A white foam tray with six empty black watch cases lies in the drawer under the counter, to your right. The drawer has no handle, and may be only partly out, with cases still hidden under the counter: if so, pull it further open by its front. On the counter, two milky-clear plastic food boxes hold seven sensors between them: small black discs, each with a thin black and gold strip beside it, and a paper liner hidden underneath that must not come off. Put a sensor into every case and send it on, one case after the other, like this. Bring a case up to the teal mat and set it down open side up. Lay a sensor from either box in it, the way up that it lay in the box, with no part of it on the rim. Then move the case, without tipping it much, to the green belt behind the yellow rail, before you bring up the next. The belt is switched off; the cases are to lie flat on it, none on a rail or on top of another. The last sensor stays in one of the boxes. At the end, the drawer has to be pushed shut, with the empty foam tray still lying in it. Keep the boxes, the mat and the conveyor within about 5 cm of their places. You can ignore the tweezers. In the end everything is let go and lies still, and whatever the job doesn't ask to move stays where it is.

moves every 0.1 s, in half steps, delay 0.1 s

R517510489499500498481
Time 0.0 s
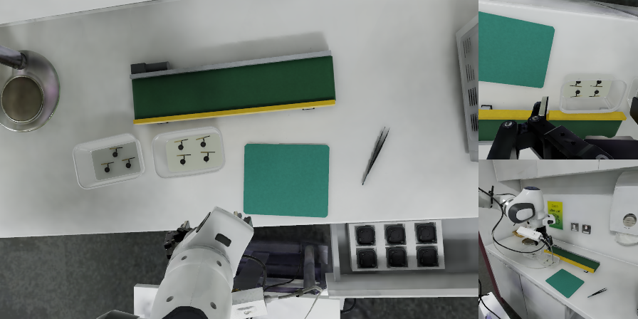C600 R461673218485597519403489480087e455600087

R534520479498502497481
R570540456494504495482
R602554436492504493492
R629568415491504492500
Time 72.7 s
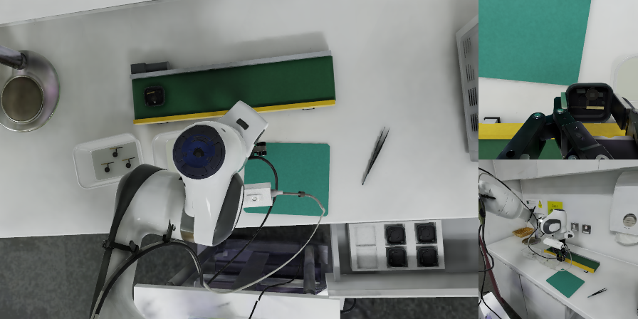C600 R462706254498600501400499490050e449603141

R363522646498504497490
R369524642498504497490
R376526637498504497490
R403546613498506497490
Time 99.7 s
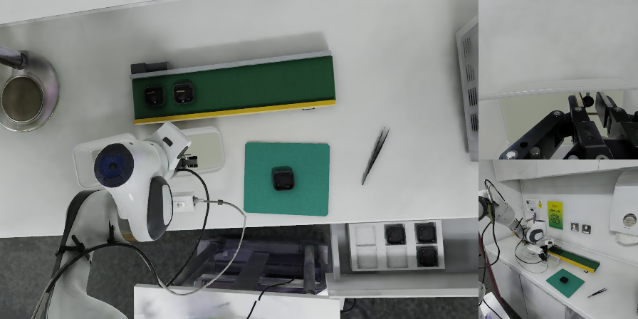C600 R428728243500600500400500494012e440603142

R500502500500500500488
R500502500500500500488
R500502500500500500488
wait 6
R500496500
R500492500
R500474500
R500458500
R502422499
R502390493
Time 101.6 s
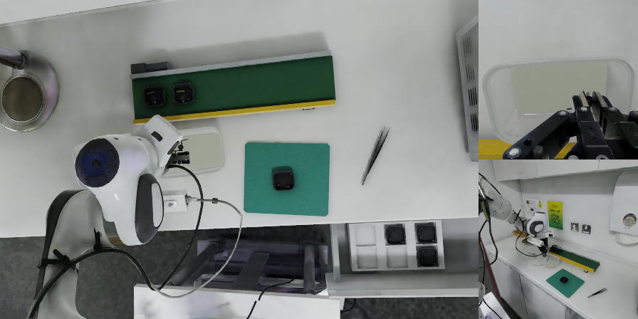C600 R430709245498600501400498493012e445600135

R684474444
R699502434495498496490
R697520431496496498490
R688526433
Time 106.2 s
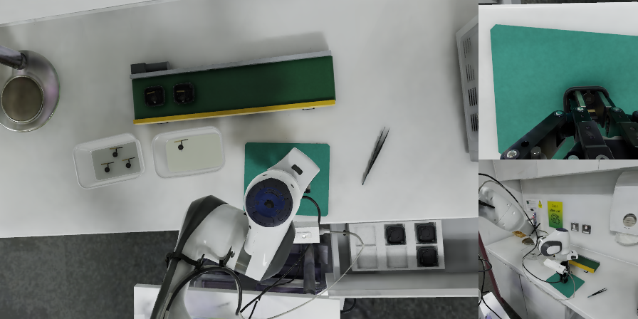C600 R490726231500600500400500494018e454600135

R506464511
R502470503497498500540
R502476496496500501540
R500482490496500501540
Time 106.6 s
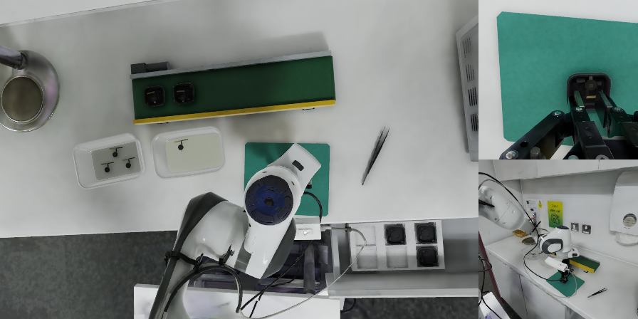C600 R490723234501600502400501494029e454600135

R499486488494500502536
R500486487494498502526
R500486487494498502517
R501486492496498501509
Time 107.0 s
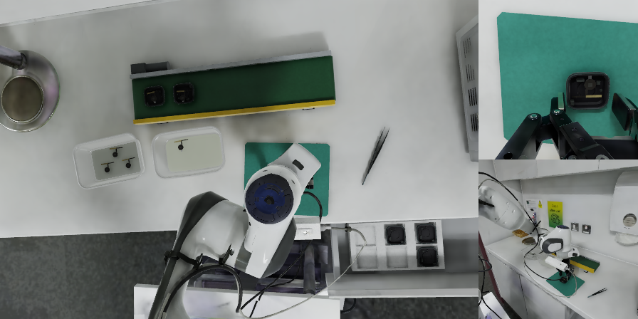C600 R490723233500600501400500494064e454600135

R502488493
R502492493
R502496493
R502498496
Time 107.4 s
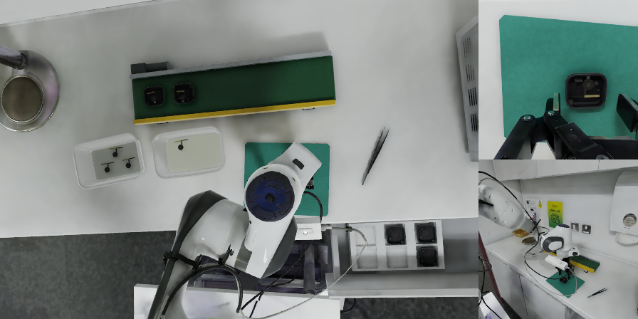C600 R490721233500600499400500494065e455600134

hold
hold
R498504497
R499504498
R499504498
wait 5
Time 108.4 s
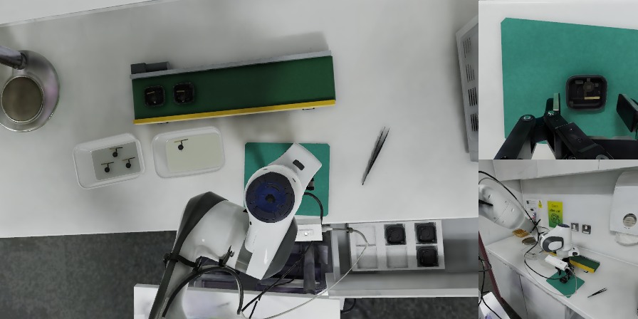C600 R490721232500600499400500493065e455600134

hold
R500516500
R497532500502498499500
R498538501
R501542504
R503534508
R506524511
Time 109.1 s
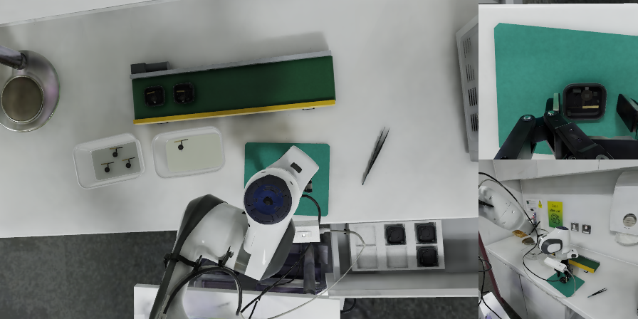C600 R489725230500600499400500493065e454600135

R505516514
R504512515
R504510515
R504510515
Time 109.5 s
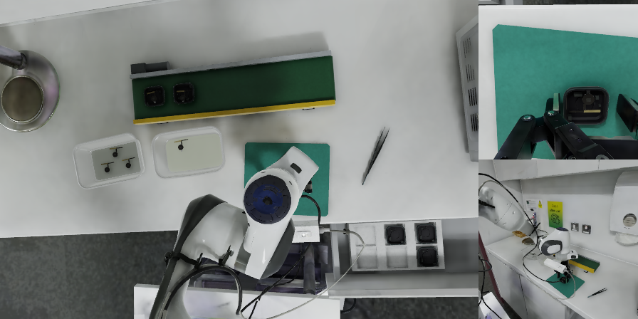C600 R490726230501600499400501493065e454600136

R504510512
R505508509
R503504508
R502500506
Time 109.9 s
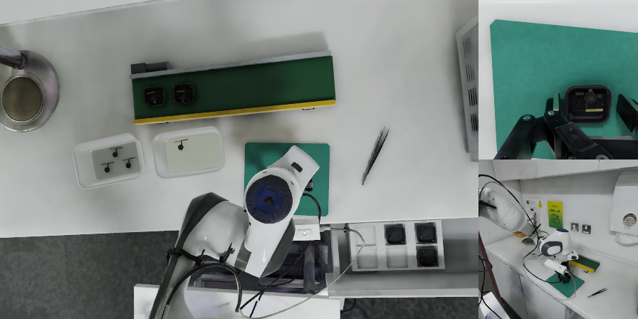C600 R490728231500600500400500493065e454601137

R501496504
R501496504
hold
hold
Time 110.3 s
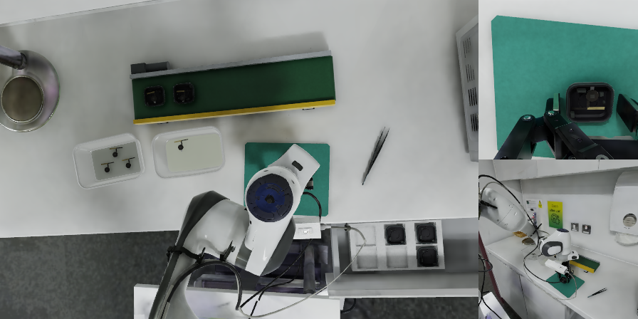C600 R490727232501600500400501492065e454601137

hold
hold
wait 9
R498500497498500501460
R499500498498500501460
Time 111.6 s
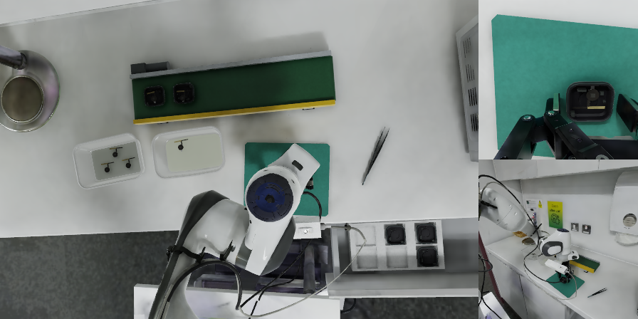C600 R490728232500600500400500493063e454601137

R499498498500500500460
R500498500500500500460
R500500500500500500460
R500500500500500500460
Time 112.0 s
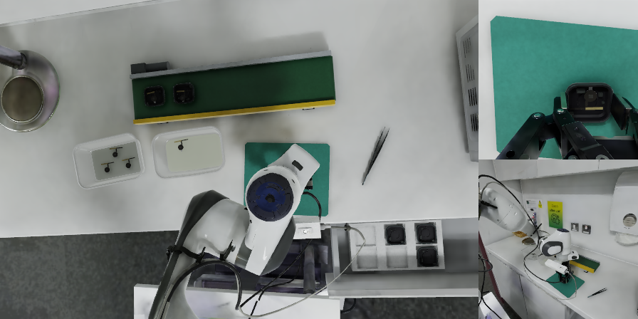C600 R490728232500600500400500493050e454601137

R500500500500500500460
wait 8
R500478500
R500456500
R488418517
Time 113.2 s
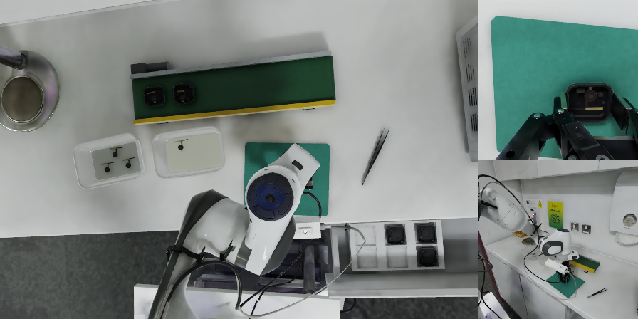C600 R490727232500600499400500493050e454601137

R476388528
R447390566
R421408597
R400446625
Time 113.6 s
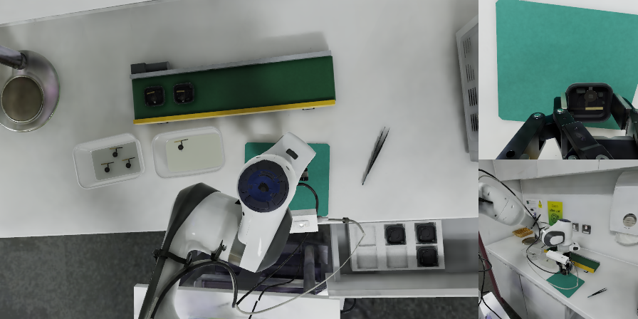C600 R484712240498600500400498491050e453601136

R389478647
R387502661496504495490
R390514671496504495490
R400520668496506495490
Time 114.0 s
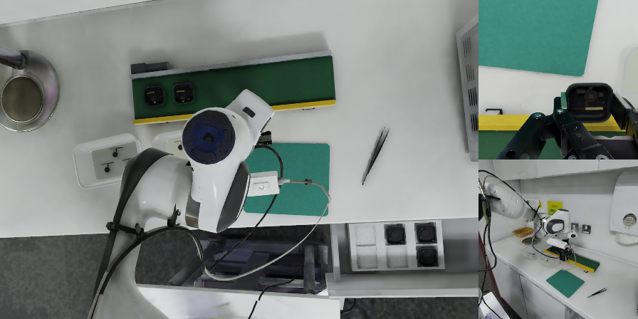C600 R465707260497600501401497489050e447605147

R406520663498506494490
R430536635498506494490
R448550609498506494490
R475554572498508494490
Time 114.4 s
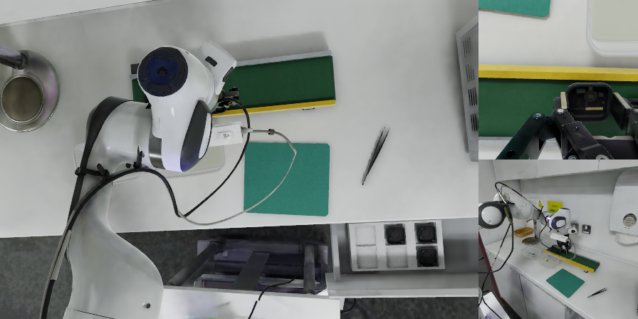C600 R451711279498600500401498488050e442616162

R494548545499508496490
R504530525499508496490
R508512517502508496490
R505500514503508498490
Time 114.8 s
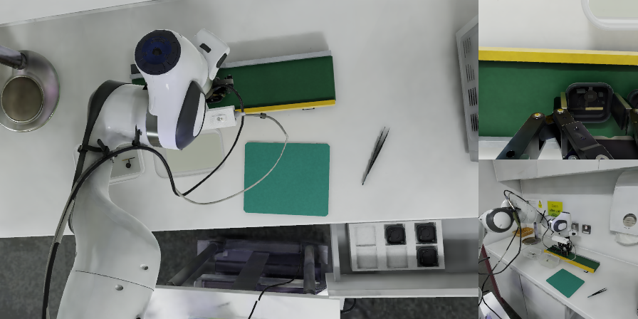C600 R449719283499600498401499489050e440622169

R504498512503508498490
R506498511503508498490
R505498509503506498490
R505500509503506498490
R505500509503506498490
R505500509503506498490
R505500509503506498490
R505500509
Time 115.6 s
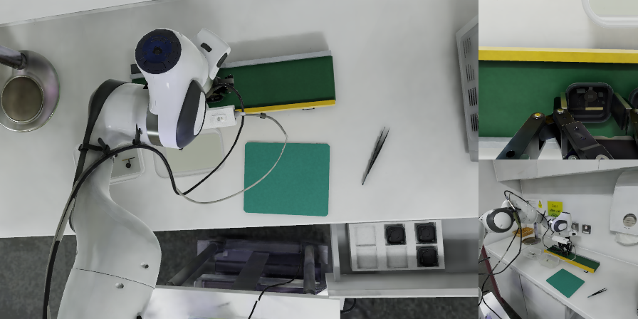C600 R450718284499600499400499491050e439622169

R505500509
R503500508
R504500505
hold
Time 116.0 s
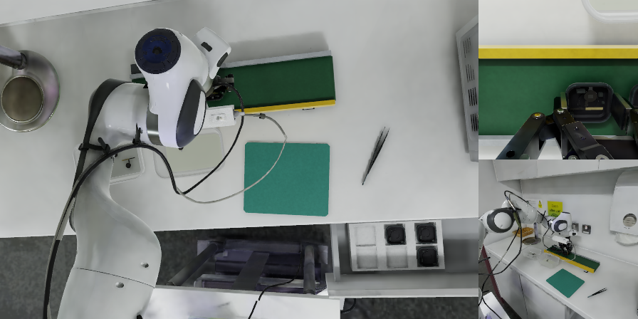C600 R450718285499600500400499492050e439622169

hold
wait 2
R502502499
R502506499
R502506499500500500514
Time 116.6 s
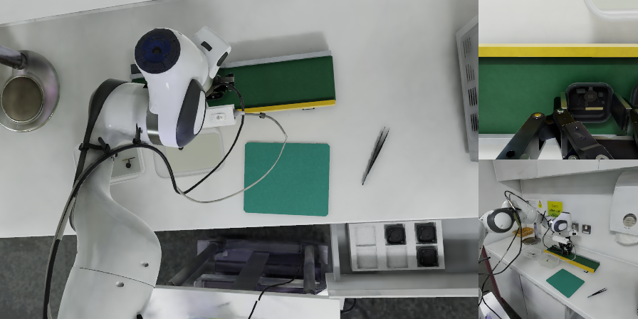C600 R450718285500600500400500492050e439623169

R502506499500500500512
R500504497500500500512
R499502498500500500507
R500480497
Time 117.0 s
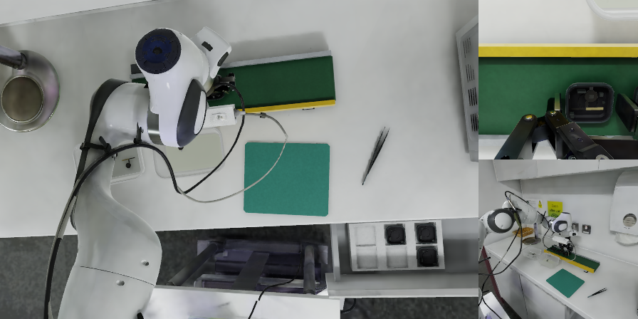C600 R450719285500600500400500492062e439623170

R501460494
R524436472498500501506
R547416443498500501505
R586428398
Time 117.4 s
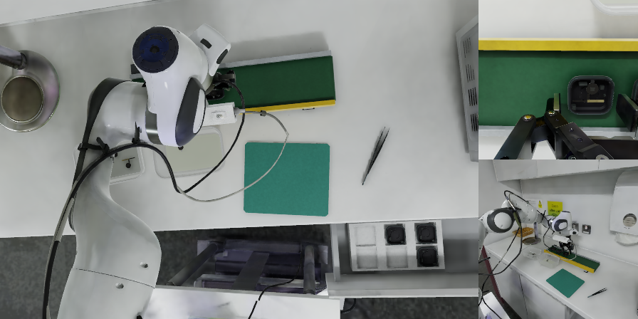C600 R453714286502600502400502492069e441620167

R610448362495500504500
R621472333494498505500
R624488323495496506500
R618498323499494508500
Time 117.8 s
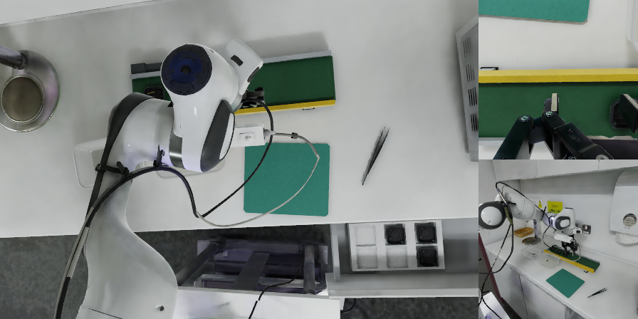C600 R473707271504600500400504495068e446612157

R612500325501492507500
R609502327502492509500
R606500330502492509500
R606500332503494508500
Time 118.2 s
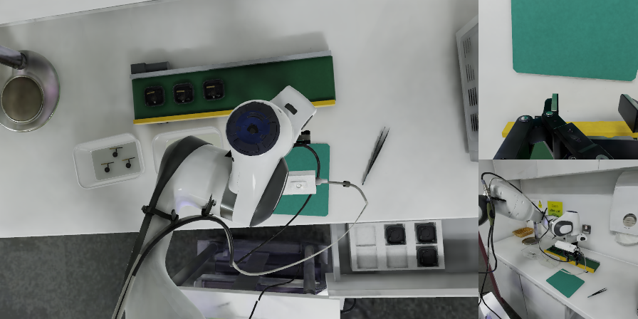C600 R494708249503600498400503495068e453604144

R606500337503494508500
R603500339503492508500
R603502342503492508500
R604504346505492506500
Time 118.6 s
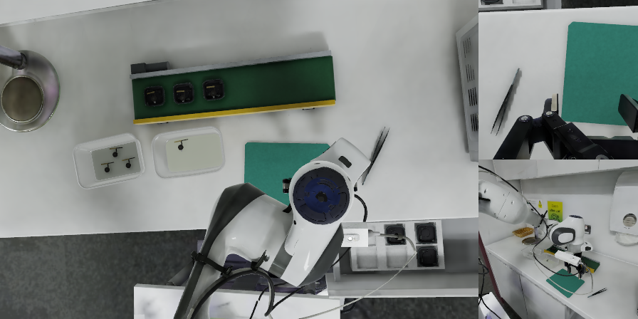C600 R515707228503600497400503496068e458600132

R603506349505492506500
R605514358505492506500
R607522364505492506500
R612546383505492506500
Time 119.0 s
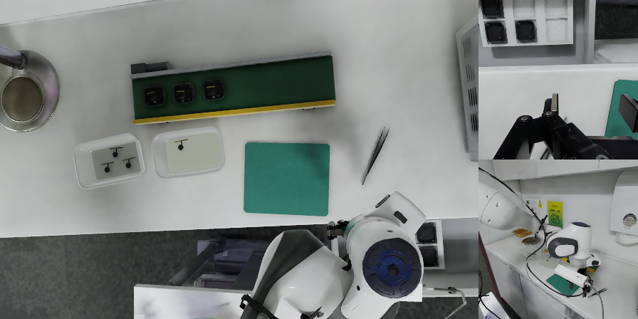C600 R536708207502600498400502496068e462598125

R614566399505492506500
R606606438505494506500
R602640472501494504500
R585674495
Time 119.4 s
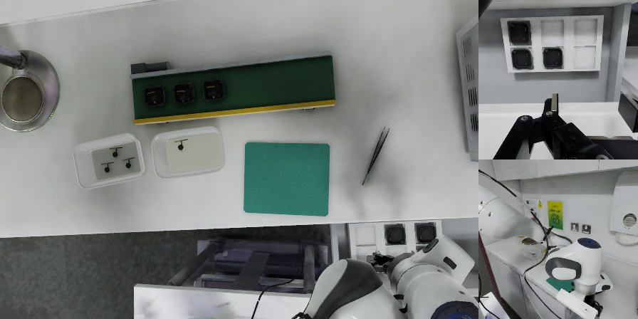C600 R552718194500600502400500495068e466601131

R573692507494494499500
R549690510494496499500
R529680508
R516646505
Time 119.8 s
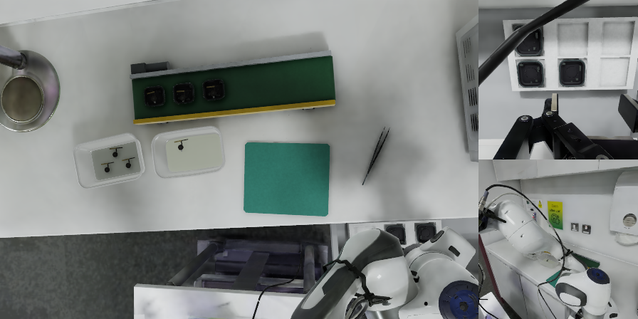C600 R560745194501600499400501494068e472611151

R512616506
R511582507504496502500
R509560508507496502500
R508540507507498502500
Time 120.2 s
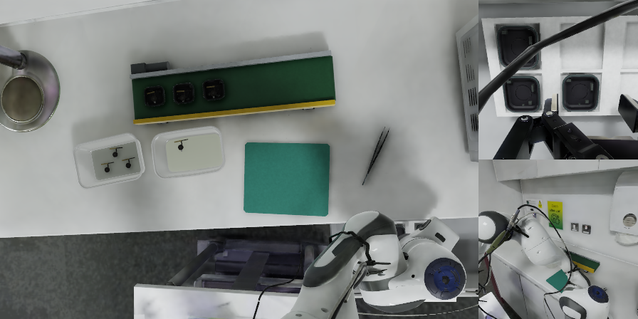C600 R561761194500600497400500494068e477620161

R506530505506498501500
R505524504506498501500
R504522505506498501500
R501516504506498501500
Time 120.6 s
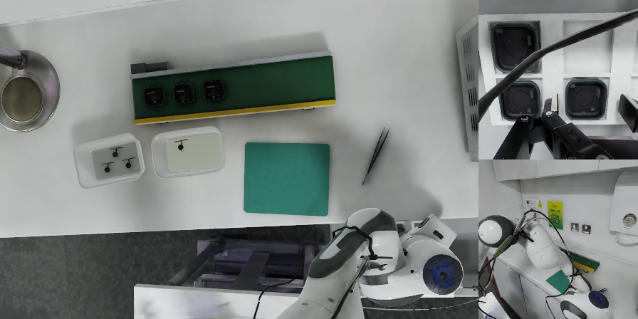C600 R561765194500600497400500494068e480623163

R502510503506498501500
R502504503506498501500
R502502503506498501500
R501500502506498501500
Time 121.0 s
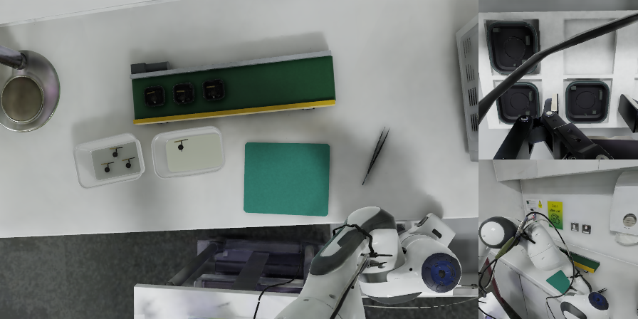C600 R561766194500600497400500493068e480624164

R501500502506498501500
hold
hold
hold
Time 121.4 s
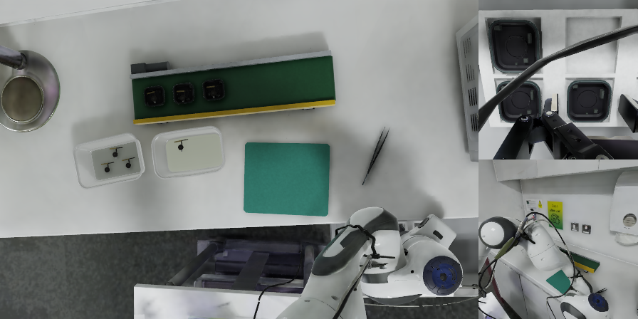C600 R562766195500600500400500493068e480624164

hold
hold
hold
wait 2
R499500498500500500460
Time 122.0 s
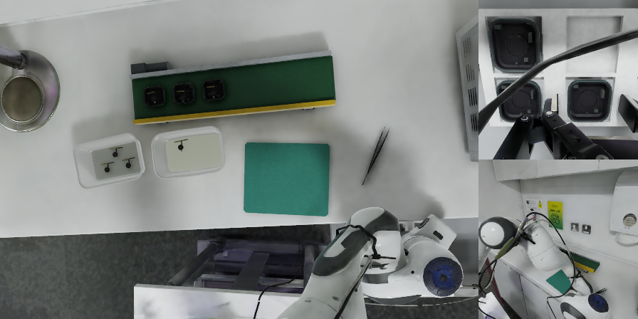C600 R562766195500600500400500492068e481624164

R499500498500500500460
R499500498500500500460
R499500498500500500460
R499500498500500500460
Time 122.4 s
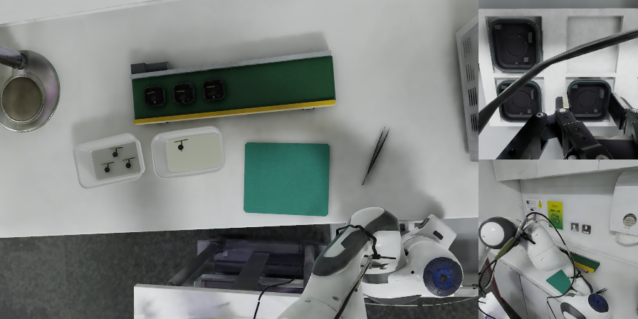C600 R562766195500600500400500492047e481624164

R499500498500500500460
R499480498500500500460
R499462498
R496418498
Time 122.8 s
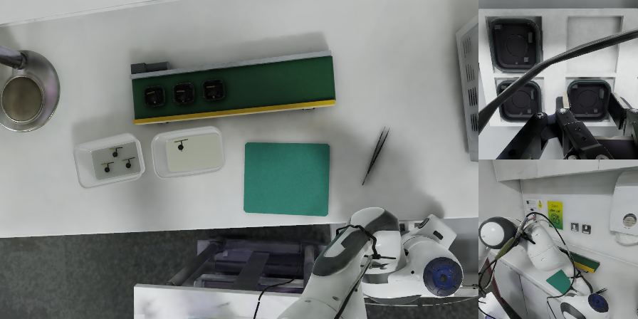C600 R562766195500600500400500492047e480623163

R495376496
R469336493500494503490
R443314491499490506490
R408310485498482507490
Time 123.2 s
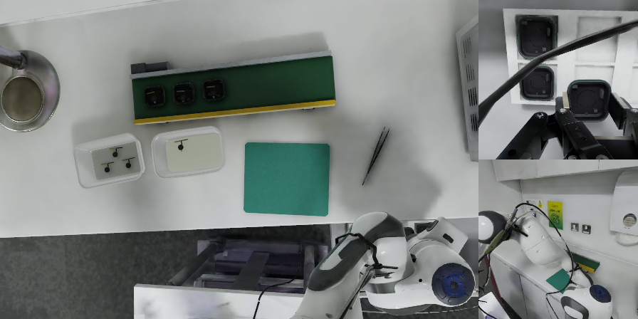C600 R564749196503600500401503488047e475615155

R381316481499476508490
R358330483499466508490
R348340486501460507490
R340364502501448507490
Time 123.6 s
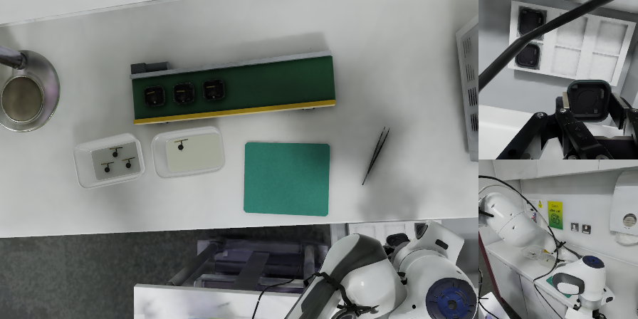C600 R550724197503600500405502470047e466602135

R339386518501438507490
R345420539499430506490
R356448553497424502490
R371474562493420501490
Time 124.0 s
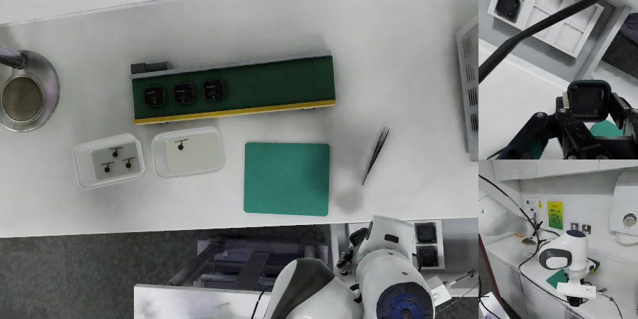C600 R528709205500600503420502440047e462597117

R382490566492418499490
R390498567492418499490
R395500571492418499490
R401510574492418499490
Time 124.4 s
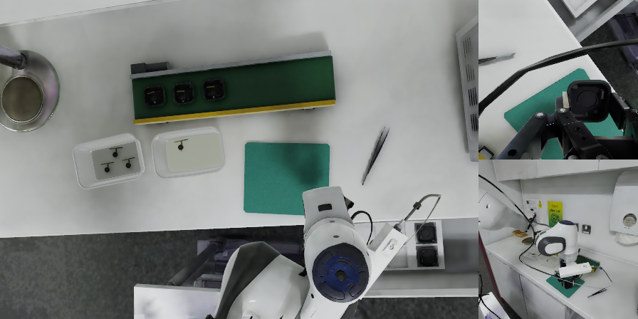C600 R509708217500600503453503412047e460597117

R406516581492420499490
R420540577493426498490
R433560574493432498490
R462578555495448496490
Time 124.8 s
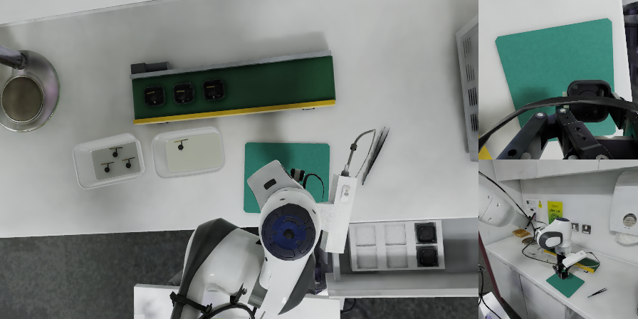C600 R493712228498600502491502400047e458598124

R485588539495464496490
R503574523495478496490
R508556514495488496490
R509532511498494497490
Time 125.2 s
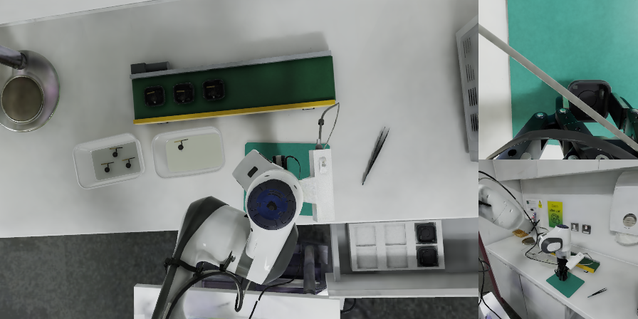C600 R490724231499600501507501400047e455600133

R506516511
R505508509
R503504508
R502504506
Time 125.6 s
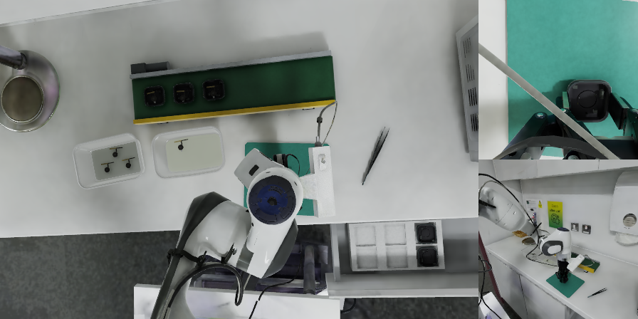C600 R491726232500600501508501400047e454600136

R504504505
R504504505
R502504503
R502504503
R504502505
R502500506
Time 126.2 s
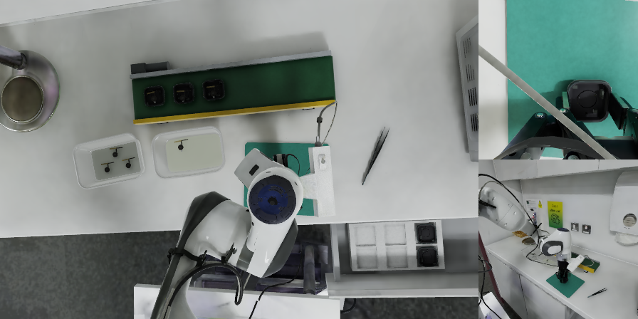C600 R491726232500600501508501400047e454601137

R502498506
R502498503
hold
hold
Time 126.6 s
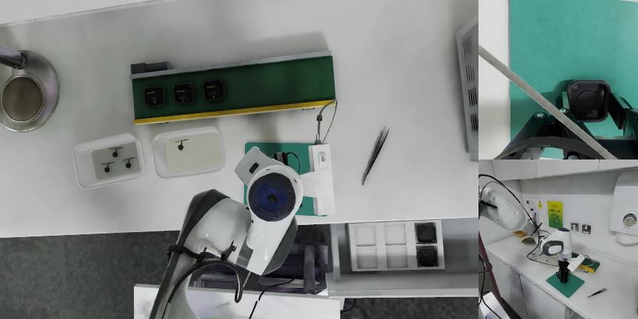C600 R491727233500600501508501400047e454601137

hold
hold
hold
hold
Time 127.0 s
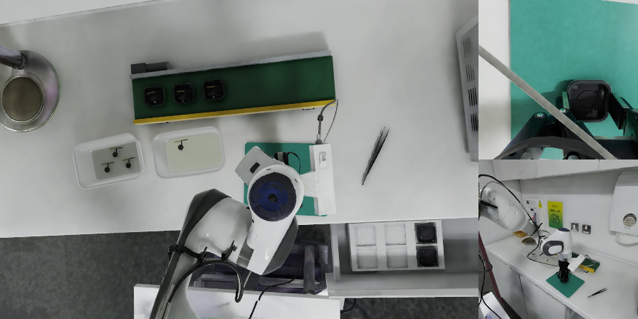C600 R491726233500600501508501400047e454601137

hold
hold
hold
hold
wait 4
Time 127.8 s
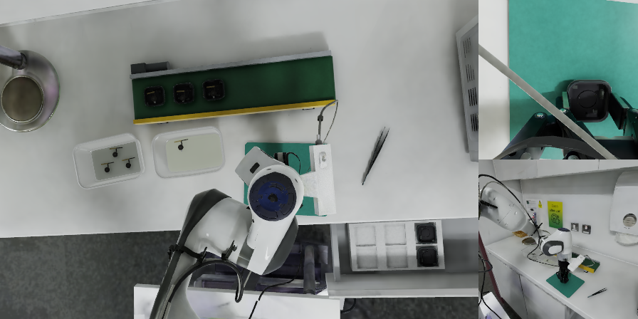C600 R491727233500600500508500400047e454601137

hold
R498502501
R498506501
R498506501500500500518
R500506500500500500518
R500506500500500500518
R500506500500500500512
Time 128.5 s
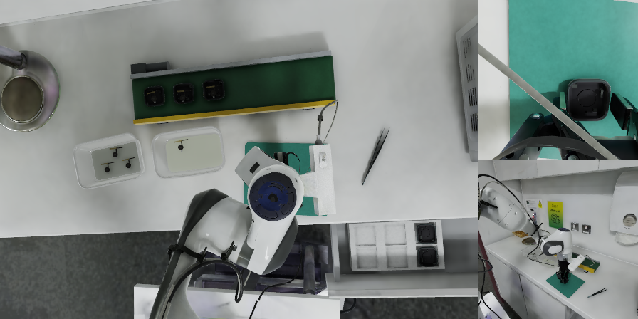C600 R491727233500600500508500400061e454601137

R500484500
R500462500
R482420506500510500500
R466382508500522500500
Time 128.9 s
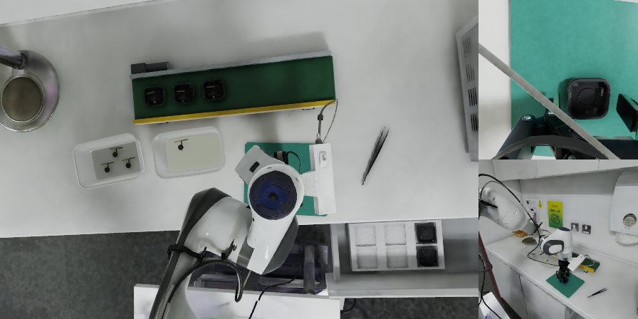C600 R490724233499600500507500400065e454600136

R429384517500548497466
R400400521500568497466
R378442526499580496469
R372476528499586496478
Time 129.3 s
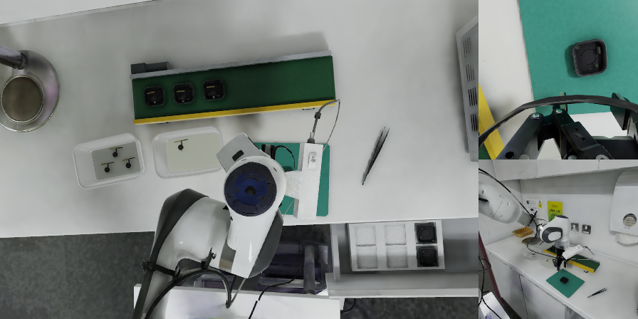C600 R477709237497600500480500402043e454599130

R375498531498590494488
R379508533498592494500
R381510539498592494500
R380514545498592494500
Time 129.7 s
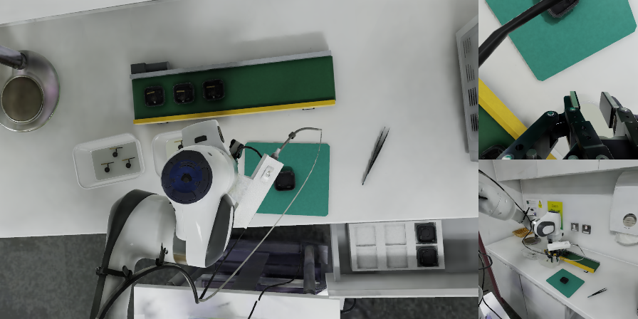C600 R457708241497600500440498420030e451599131

R378516549498594494500
R377518550499594496500
R387518550499588496500
R397516547499580496500
